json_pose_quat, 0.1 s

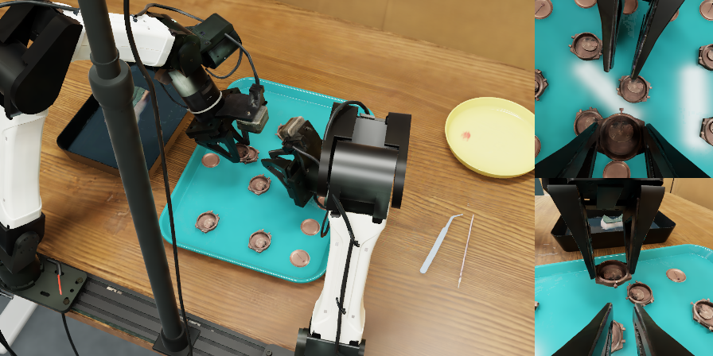R 325 -37 66, 20 93 -30, 98 -21 2, 14. L 326 23 70, -3 -53 -85, -100 -1 4, 37. Camera -343 -303 999, 55 22 -81, 38 -93 0
{"right": {"position": [0.325, -0.037, 0.066], "rotation": [0.367, -0.621, -0.512, -0.466], "gripper": 0.014}, "left": {"position": [0.326, 0.023, 0.070], "rotation": [0.206, 0.686, -0.674, 0.180], "gripper": 0.037}}

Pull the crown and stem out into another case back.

{"right": {"position": [0.319, -0.024, 0.067], "rotation": [0.400, -0.611, -0.510, -0.455]}, "left": {"position": [0.324, 0.018, 0.075], "rotation": [0.229, 0.631, -0.717, 0.188], "gripper": 0.025}}
